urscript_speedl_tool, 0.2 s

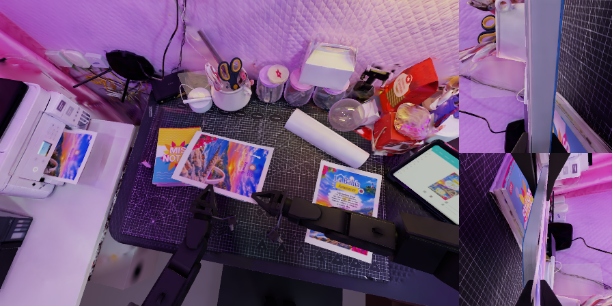R 26 700 95, -90 22 37, -13 -96 26, 4. L -117 717 123, 18 21 96, 3 97 -22, 12. Camera 828, -7 94 32, 100 8 0

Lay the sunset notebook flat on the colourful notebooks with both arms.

speedl(in_tool([0.023, 0.021, 0.125, -0.01, -0.16, 0.03]), a=5) # right
rq_move(255) # right
speedl(in_tool([-0.126, -0.005, 0.030, 0.01, 0.17, -0.02]), a=5) # left
rq_move(255) # left
